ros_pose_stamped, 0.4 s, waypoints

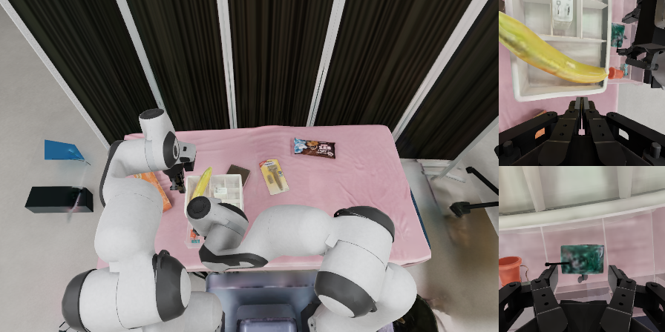R 279 174 157, 9 -2 -100, -12 -99 1, 58. L 408 284 297, -21 -7 -98, -98 0 21, 2. Camera -99 26 1244, 53 1 -85, -1 -100 -2
right_pose: {position: {x: 0.2793, y: 0.1742, z: 0.1567}, orientation: {x: 0.997, y: -0.062, z: 0.048, w: 0.007}}
right_gripper: {position: 0.0583}
left_pose: {position: {x: 0.4079, y: 0.2845, z: 0.2965}, orientation: {x: 0.707, y: -0.698, z: -0.051, w: 0.099}}
left_gripper: {position: 0.0016}

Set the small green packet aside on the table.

right_pose: {position: {x: 0.2805, y: 0.1742, z: 0.1542}, orientation: {x: 0.997, y: -0.064, z: 0.047, w: 0.005}}
right_gripper: {position: 0.0060}
left_pose: {position: {x: 0.4079, y: 0.2845, z: 0.2965}, orientation: {x: 0.707, y: -0.698, z: -0.050, w: 0.099}}
left_gripper: {position: 0.0005}
